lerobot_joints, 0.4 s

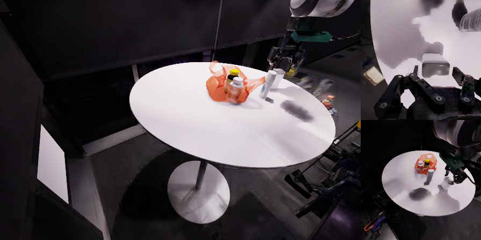R joints -20 40 -5 -95 5 132 8, 623 -279 95, 0 0 -100, 57 82 0, 76. Camera 294 520 332, 65 -44 -62, -54 -84 3
{"j1.pos": -19.8, "j2.pos": 39.6, "j3.pos": -4.7, "j4.pos": -95.2, "j5.pos": 5.5, "j6.pos": 132.0, "j7.pos": 8.4, "grip.pos": 86}

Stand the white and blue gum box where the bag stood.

{"j1.pos": -19.8, "j2.pos": 39.9, "j3.pos": -4.7, "j4.pos": -94.7, "j5.pos": 5.5, "j6.pos": 131.9, "j7.pos": 8.9, "grip.pos": 22}
